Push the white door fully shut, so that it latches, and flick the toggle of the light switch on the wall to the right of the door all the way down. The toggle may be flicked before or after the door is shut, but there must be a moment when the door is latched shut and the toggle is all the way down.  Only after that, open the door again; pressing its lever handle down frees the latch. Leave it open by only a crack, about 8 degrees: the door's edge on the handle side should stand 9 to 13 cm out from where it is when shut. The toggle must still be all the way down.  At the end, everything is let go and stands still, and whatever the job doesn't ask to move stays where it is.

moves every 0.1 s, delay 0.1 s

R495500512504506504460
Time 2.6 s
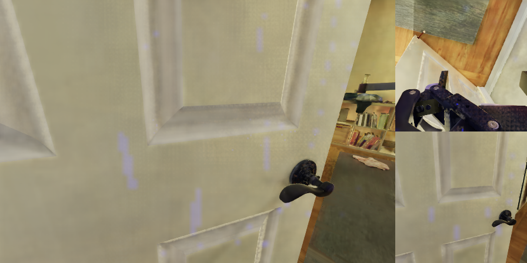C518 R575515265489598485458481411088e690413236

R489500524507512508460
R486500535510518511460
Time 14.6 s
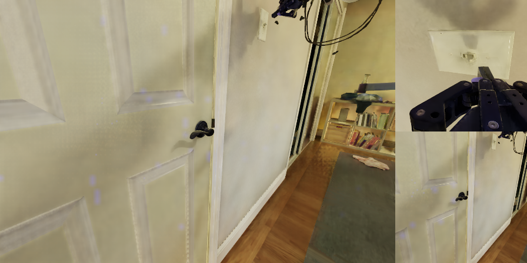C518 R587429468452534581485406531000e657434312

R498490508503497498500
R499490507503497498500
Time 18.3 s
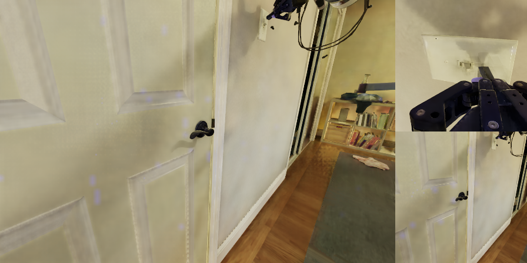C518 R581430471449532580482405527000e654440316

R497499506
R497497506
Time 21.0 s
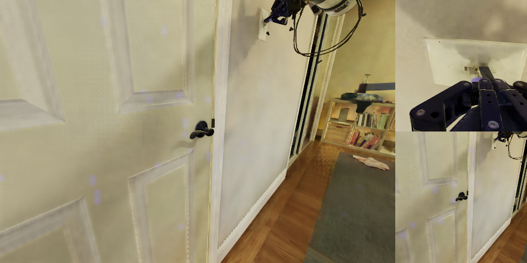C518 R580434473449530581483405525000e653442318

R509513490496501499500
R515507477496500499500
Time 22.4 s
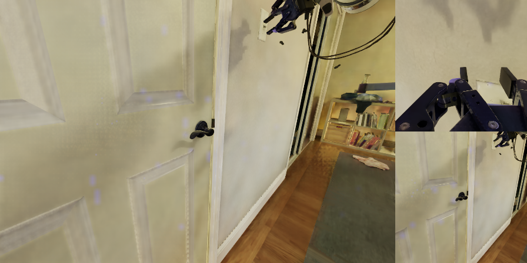C518 R570447444443542571475409533046e662424301

R486522462494499497500e489481472
R485524461494499497500e488481472
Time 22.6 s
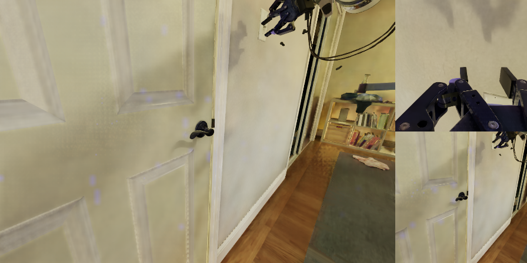C518 R567451439442544569473410535046e662422299

R484524462494499496500
R484524462495499496500
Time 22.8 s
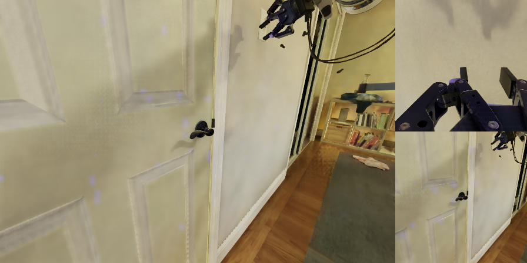C518 R563455434441547566471412537046e660421297

R484524463496499496500
R492517473497500497500
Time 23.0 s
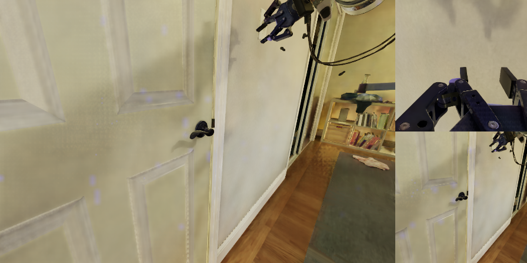C518 R559459429441549564469413538046e659419295

R491517474497500498500
R490519474496500498500
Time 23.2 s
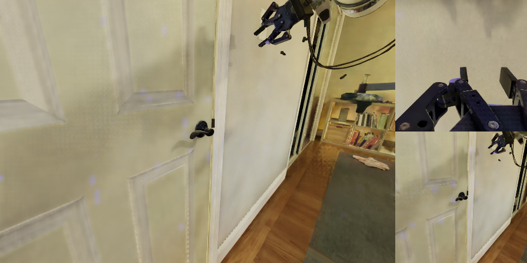C518 R557463425441551563467414538046e658419294

R486522470496500498500
R490516476496501499500
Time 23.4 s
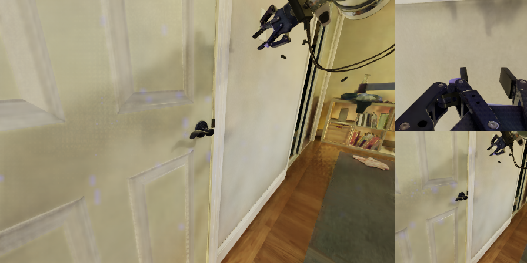C518 R554467421440553561465415539046e657418293

R489517475496501499500
R490519475496502499500
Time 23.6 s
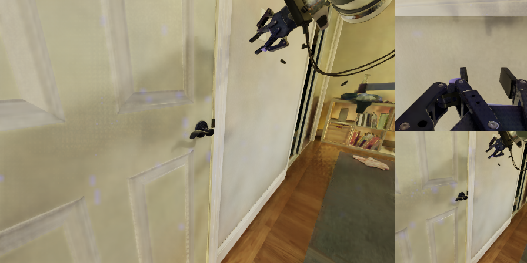C518 R551470417439554559463416539046e657418293

R488523473496502499500
R493517479497502499500
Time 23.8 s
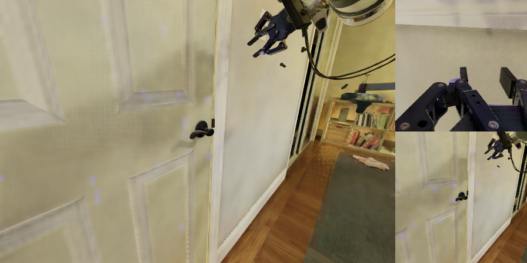C518 R548474414439555557462417540046e655418292

R492517478497502499500
R492518478496502499500
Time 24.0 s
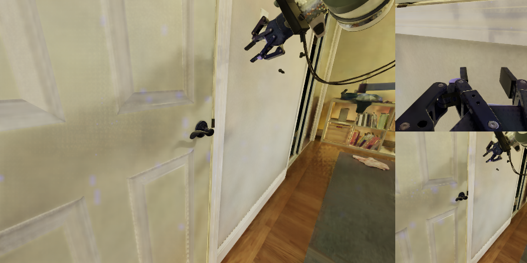C518 R545478410438556555461417541046e654418292

R489522475496502498500
R493516480497502499500
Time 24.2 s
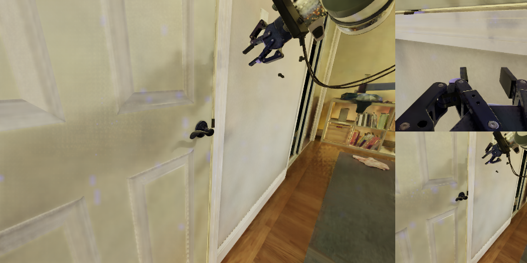C518 R543482406438558554460418542046e653418292

R492517479497502498500
R491518479497502498500
